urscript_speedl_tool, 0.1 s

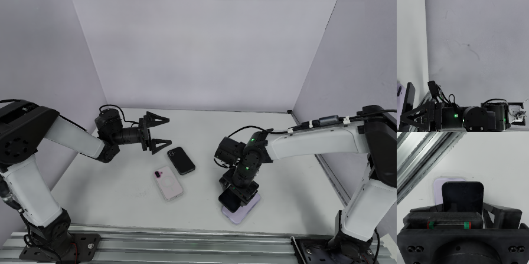R 132 585 353, -12 99 2, -71 -10 70, 71. L -104 437 510, 99 1 17, 1 -100 1, 99. Camera 652, 1 65 76, 100 -2 0

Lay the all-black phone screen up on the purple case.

speedl(in_tool([-0.001, 0.000, 0.037, 0.00, 0.00, 0.00]), a=5) # right
rq_move(127) # right
speedl(in_tool([0.000, 0.000, 0.000, 0.00, 0.00, 0.00]), a=5) # left
rq_move(0) # left
